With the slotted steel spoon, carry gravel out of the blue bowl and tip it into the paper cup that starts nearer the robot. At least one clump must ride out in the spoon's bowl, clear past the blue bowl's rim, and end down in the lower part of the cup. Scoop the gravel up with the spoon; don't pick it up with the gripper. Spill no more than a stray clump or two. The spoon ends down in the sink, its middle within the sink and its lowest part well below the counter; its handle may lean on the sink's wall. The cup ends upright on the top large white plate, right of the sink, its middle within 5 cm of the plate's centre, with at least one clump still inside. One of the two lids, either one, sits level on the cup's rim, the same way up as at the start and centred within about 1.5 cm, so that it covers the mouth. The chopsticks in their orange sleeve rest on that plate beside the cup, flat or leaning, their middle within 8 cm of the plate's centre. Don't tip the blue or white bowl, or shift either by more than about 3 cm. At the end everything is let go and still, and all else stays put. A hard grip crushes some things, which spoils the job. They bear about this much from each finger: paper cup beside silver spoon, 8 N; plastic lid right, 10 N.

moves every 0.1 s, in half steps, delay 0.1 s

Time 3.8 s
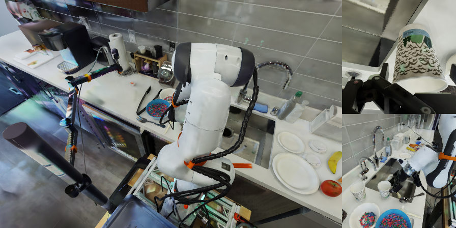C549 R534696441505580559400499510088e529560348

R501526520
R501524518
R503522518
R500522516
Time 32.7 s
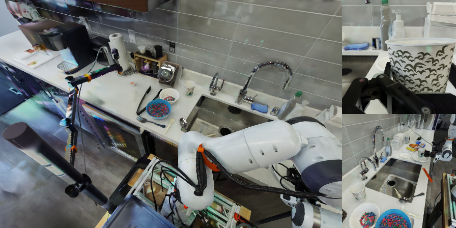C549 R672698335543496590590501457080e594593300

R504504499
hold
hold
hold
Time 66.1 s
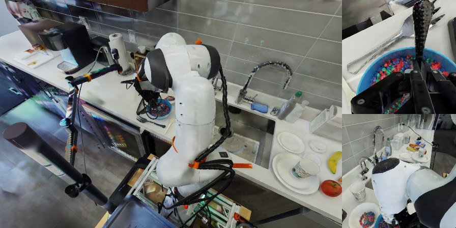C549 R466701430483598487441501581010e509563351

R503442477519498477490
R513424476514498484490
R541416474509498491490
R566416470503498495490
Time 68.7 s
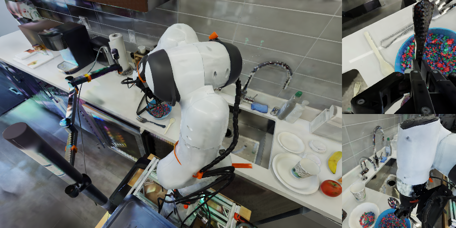C549 R480680423494600495441501580010e514551329

R614478435499510504490
R622476434501512504490
R631476439501512504490
R638480446502512502490
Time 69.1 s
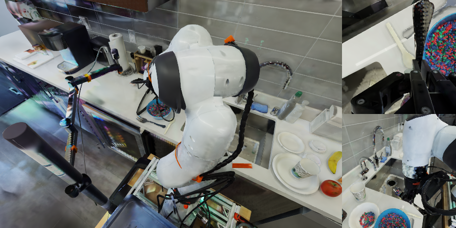C549 R497678414492599493446501584010e519549319

R647484457502512502490
R655486466502512500490
R664488472502510498490
R669490478501510496490
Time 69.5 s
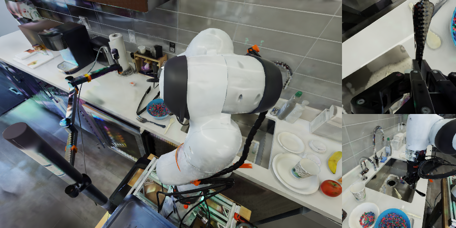C549 R518676408489599494452500588010e524547310

R671492477501510496490
R671492477501510496490
R667492470499510494490
R665490466499510494490
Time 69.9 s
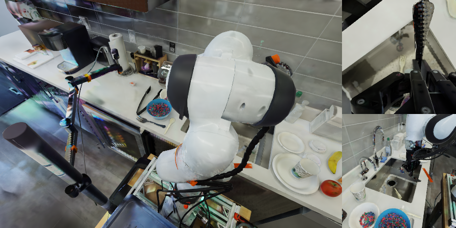C549 R542675404487599495457499590010e526547307

R660488461499510494490
R657488457499510494490
R656488447497510494490
R655490439497510494490
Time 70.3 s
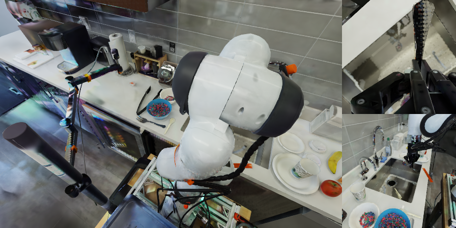C549 R564675396487599497463498593010e528548306

R651492428497512496490
R648494420495512497490
R644494408495512497490
R642496403493512495490
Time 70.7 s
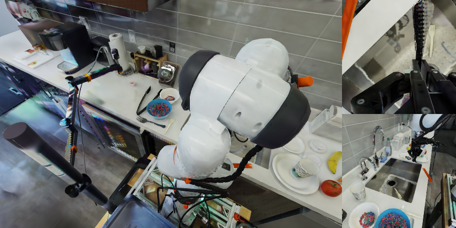C549 R584674385485599499470497595010e530548303

R640498393493512495490
R637498385493512497490
R636500381492512497490
R638500377492512497490
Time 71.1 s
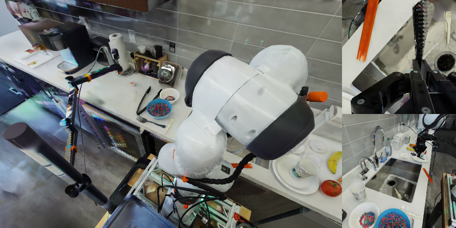C549 R601673369484599501477496597010e532548301

R640500375490510497490
R640500375490510497490
R642500375490512497490
R640502377490512499490
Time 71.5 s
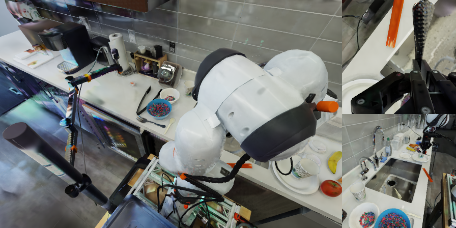C549 R617673350483599502483496599010e534548303

R635504384486512500490
R627508389482510501490
R614514405474506500490
R599518417468502501490
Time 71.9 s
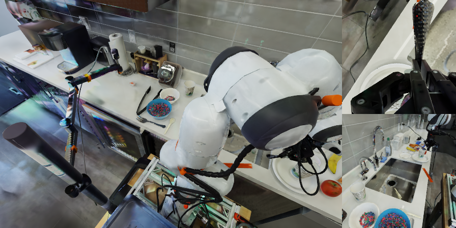C549 R631673335483598502490496599010e539549308

R582518438468500501490
R568518452470498500490
R553512464476498499490
R542506472482498499490
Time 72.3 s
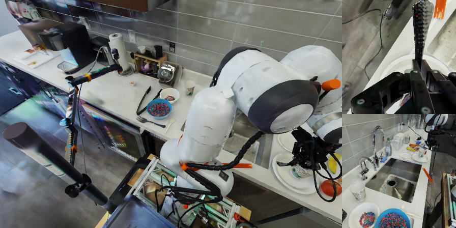C549 R640675325481598491491507599010e546552317

R533500477486498498490
R529498480490498497490
R527496480490498497490
R522498483492498499490
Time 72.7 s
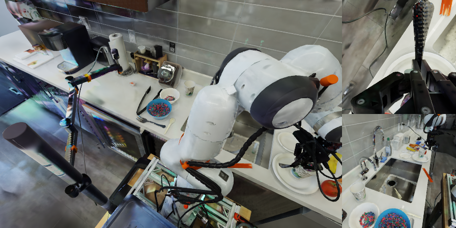C549 R642676324481598488491510599010e548554320

R515500490494500499490
R508502497
R502504502
R499502504
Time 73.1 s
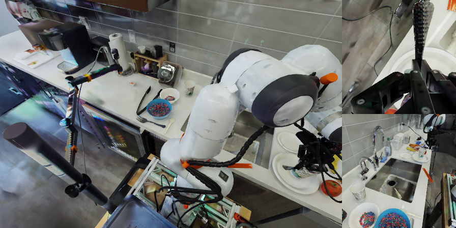C549 R645675322482597484490514599010e550555322

R499500504
hold
hold
hold
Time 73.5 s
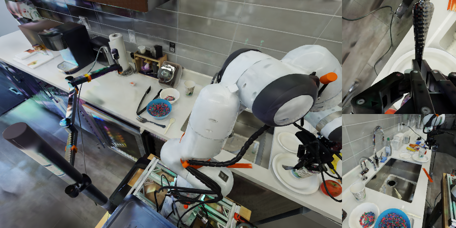C549 R645676322482597484490514598010e550555322

hold
R496498503
R496498503
R503498504492500501490
R507498505482500503490
R513496508470500502490
R522498511460500504490
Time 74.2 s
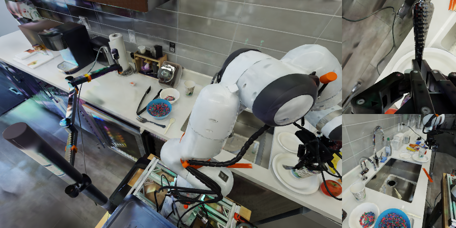C549 R645675322482596481491518598010e551555323

R526502512452498505490
R530506512448498505490
R528508510446498504490
R523508509446500504490
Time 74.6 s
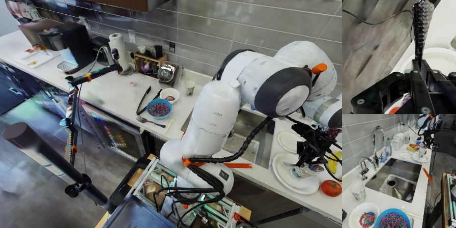C549 R647674324480590462490537592010e553559331

R520506509446500504490
R516504510446500504490
R516502510446500504490
R516502510446498504490
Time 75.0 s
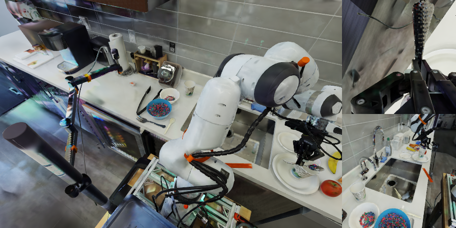C549 R647674326478578441489558581010e557566343

R516504512446498504490
R516504514446498504490
R516504516446498504490
R516504516446498504490
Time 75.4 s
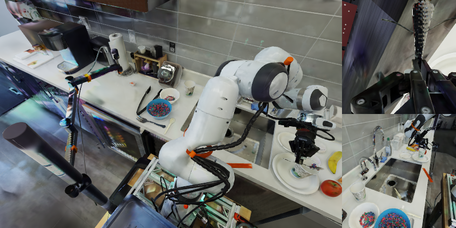C549 R648674327477563426488574566010e560575352

R517504518446498504490
R515506520446498504490
R515506518454498503490
R514504516462498501490
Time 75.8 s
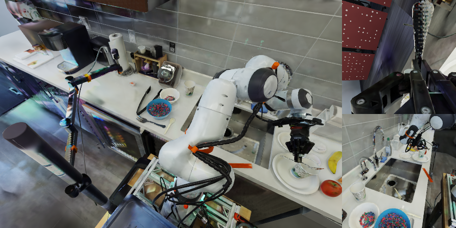C549 R648675329476542413486587546010e563588361

R514502512476498501490
R513498508486498500490
R511494506492500501490
R509492505
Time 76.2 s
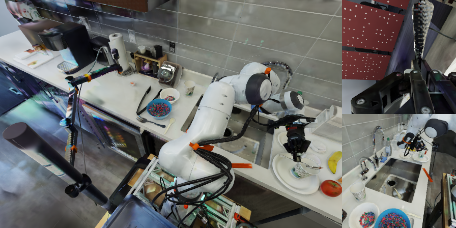C549 R649676330476529407485593533010e565598366

R507492503
R506498501
R504502499
R502504498
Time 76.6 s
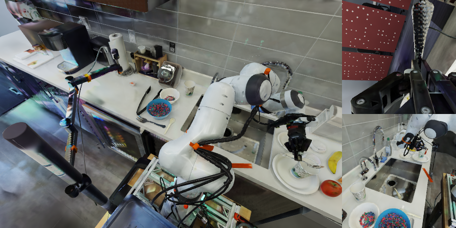C549 R649675331476527407486594531010e565599367

hold
hold
hold
hold
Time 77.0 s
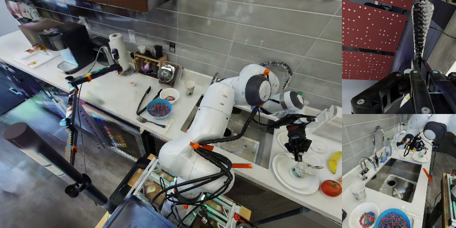C549 R650675330476526407485594530010e565600367

hold
R496500503
R496500503
R496500503
hold
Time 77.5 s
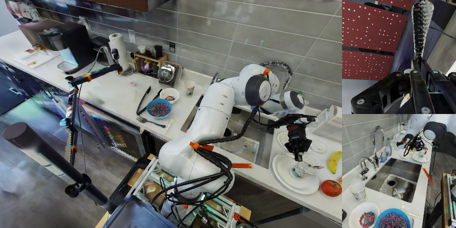C549 R650675331476526407484594530010e565600367

hold
hold
R494492503512500498490
R489484508522500497490
R484472512538498497490
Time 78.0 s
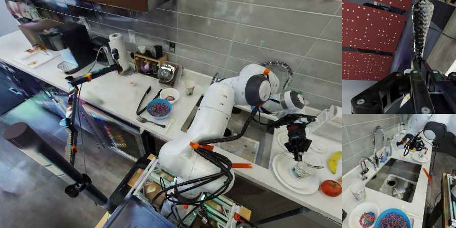C549 R650675331475527407485594531010e565600367

R478464513550498495490
R470462516558498496490
R460466520562496497490
R452490545566490499490
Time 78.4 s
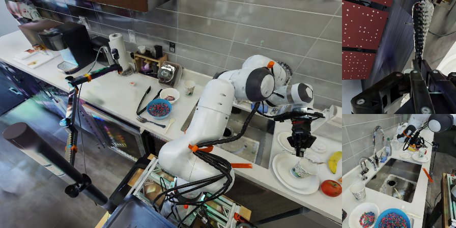C549 R650670334476542413487588546010e562590364

R445514569566484499490
R437538596566478499490
R429554613564474499490
R427560624564472499490
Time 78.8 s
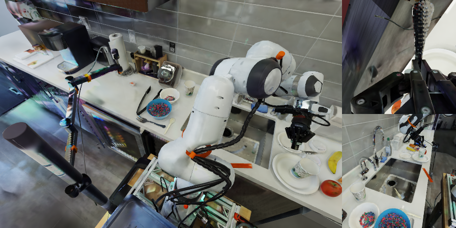C549 R646669344482570431484567572010e555573353

R427560626564472499490
R431558623566472499490
R433554623566472499490
R434554617564472499490
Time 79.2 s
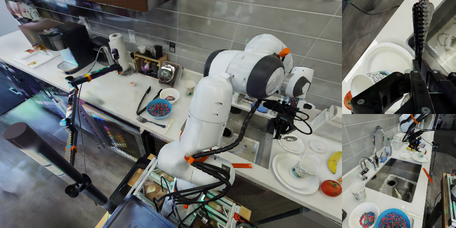C549 R638678364490588454473543586010e549564346

R433554613561474499490
R438566602554476498490
R442576591548480499490
R452592576538484499490
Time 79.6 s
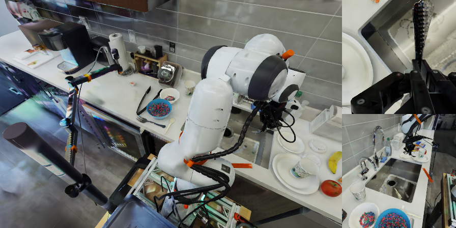C549 R631686382495598480462517591010e546561342

R460604562532486497490
R470624547522490497490
R479642535514492496490
R486658526506496497490
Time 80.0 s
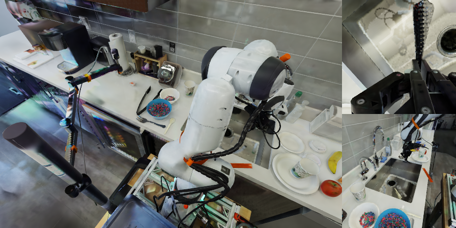C549 R625700392495600496456501590010e548563345

R489666522
R493670521
R498668527
R502658526
